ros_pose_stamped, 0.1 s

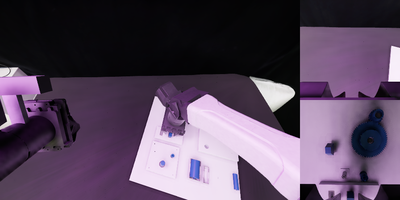R 371 -43 29, 19 -5 -98, -31 -95 -2, 33. L 335 248 232, 74 0 -67, 0 -100 0, 25. Camera 208 49 547, 54 -3 -84, -5 -100 0
right_pose: {position: {x: 0.3709, y: -0.0431, z: 0.0293}, orientation: {x: 0.982, y: -0.158, z: 0.099, w: 0.008}}
right_gripper: {position: 0.0329}
left_pose: {position: {x: 0.3347, y: 0.2478, z: 0.2319}, orientation: {x: -0.913, y: 0.001, z: -0.407, w: 0.002}}
left_gripper: {position: 0.0249}

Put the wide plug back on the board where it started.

right_pose: {position: {x: 0.3688, y: -0.0440, z: 0.0313}, orientation: {x: 0.983, y: -0.157, z: 0.096, w: 0.012}}
right_gripper: {position: 0.0334}
left_pose: {position: {x: 0.3347, y: 0.2479, z: 0.2318}, orientation: {x: -0.913, y: 0.001, z: -0.407, w: 0.001}}
left_gripper: {position: 0.0246}
